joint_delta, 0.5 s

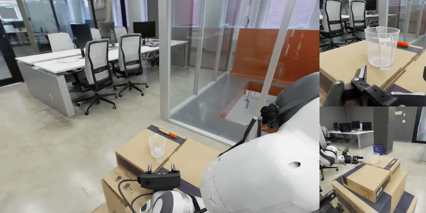R joints 59 80 -27 -87 -67 115 -21, 621 129 50, 64 -77 -6, -77 -64 -1, 84. Camera 291 544 613, 55 -69 -47, -79 -62 -2

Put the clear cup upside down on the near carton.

R509519492521493478488500
